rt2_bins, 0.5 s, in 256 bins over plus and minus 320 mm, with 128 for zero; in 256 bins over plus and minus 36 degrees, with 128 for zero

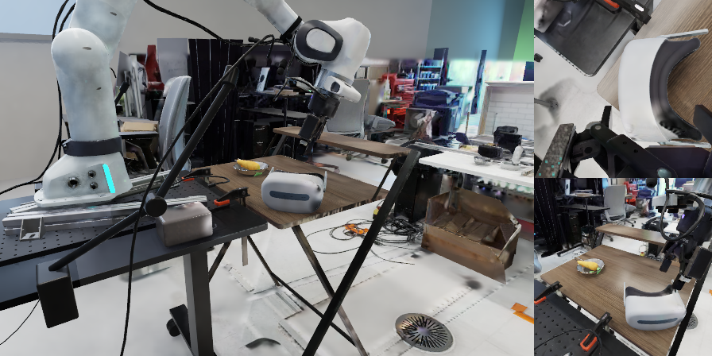R 477 -236 162, -34 17 -92, 74 65 -16, 86. Camera -54 -945 370, 49 82 -30, 86 -51 0

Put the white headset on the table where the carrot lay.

0 128 128 128 129 128 128 0
